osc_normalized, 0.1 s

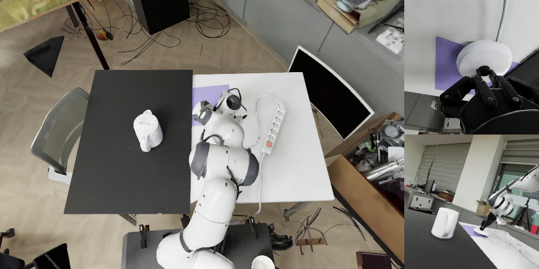R 738 -135 69, 38 18 -91, -38 92 2, 28. Camera -34 -22 1359, 45 -3 -89, -6 -100 0

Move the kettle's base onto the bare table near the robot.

[-0.087, -0.004, -0.002, 0.000, 0.003, 0.022, 1.00]
